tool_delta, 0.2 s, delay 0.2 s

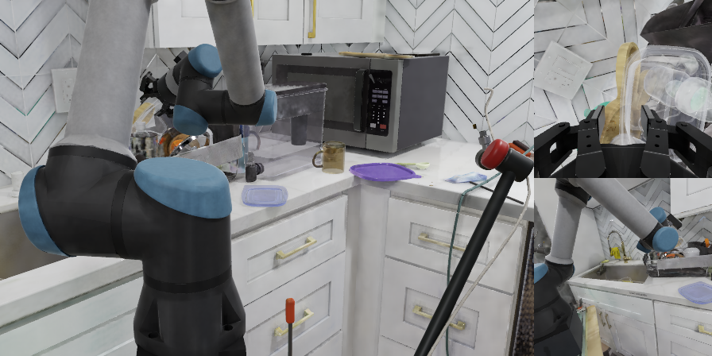R -300 183 1342, -59 43 68, 67 73 12, 40. Camera 410, 0 27 96, 100 0 0

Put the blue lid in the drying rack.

R535501384477479494473
